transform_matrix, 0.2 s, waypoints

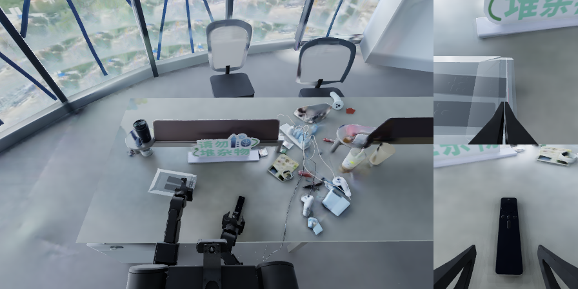R 357 -119 51, 84 -30 -45, -33 -94 0, 72. L 517 152 80, 80 -20 -57, -21 -98 4, 1. Camera -52 -12 1211, 62 0 -79, -1 -100 0
right matrix: 0.420 -0.333 0.844 0.357 -0.151 -0.943 -0.297 -0.119 0.895 -0.003 -0.446 0.051; gripper: 0.072
left matrix: 0.567 -0.210 0.797 0.517 -0.085 -0.977 -0.197 0.152 0.819 0.044 -0.571 0.080; gripper: 0.001

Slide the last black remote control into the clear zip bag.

right matrix: 0.420 -0.349 0.837 0.354 -0.157 -0.937 -0.312 -0.122 0.894 0.000 -0.449 0.048
left matrix: 0.565 -0.218 0.796 0.516 -0.089 -0.975 -0.204 0.148 0.820 0.044 -0.570 0.080; gripper: 0.000
